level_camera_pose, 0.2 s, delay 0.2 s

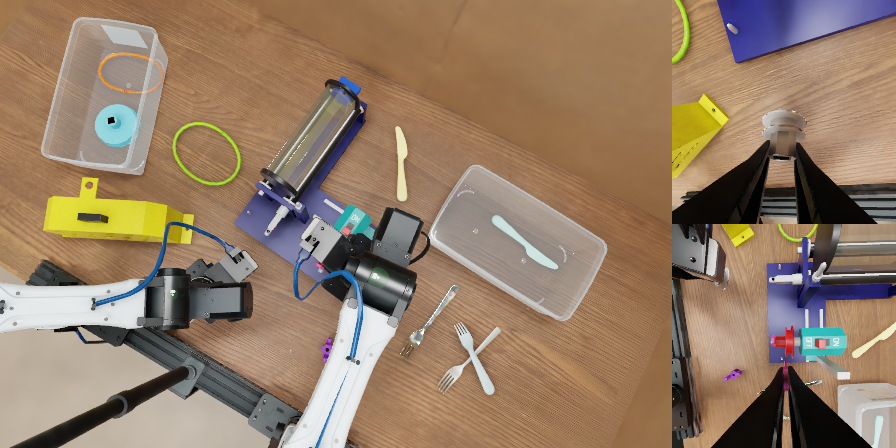R 5 759 55, -29 94 20, 58 0 82, 5. L -228 871 23, 2 98 21, 65 14 -75, 24. Camera 959, 0 99 16, 100 0 0
R501690264471594520558500582005 L443718256502598521565514425024

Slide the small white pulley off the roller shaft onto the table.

R501690264471594520558500582000 L438720250477597491555506417021
